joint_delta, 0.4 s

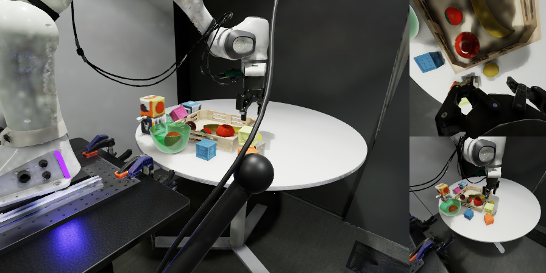R joints 2 42 -19 -98 18 137 77, 654 -182 114, 2 -2 -100, 98 -21 2, 78. Camera -168 -680 437, 69 62 -39, 67 -74 0

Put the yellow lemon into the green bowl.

R478553509574514465509499
